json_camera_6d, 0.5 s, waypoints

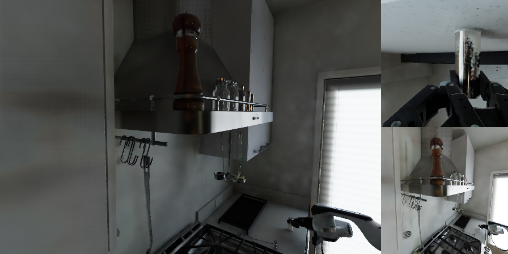R 679 639 1245, -48 29 83, -86 4 -51, 31. Camera 796, 0 -100 -8
{"arm": {"position": [0.679, 0.639, 1.245], "rotation": [0.183, 0.955, -0.232, -0.859, 0.041, -0.510], "gripper": 0.031}}

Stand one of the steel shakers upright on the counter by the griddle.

{"arm": {"position": [0.683, 0.640, 1.251], "rotation": [0.173, 0.961, -0.216, -0.859, 0.040, -0.510], "gripper": 0.001}}
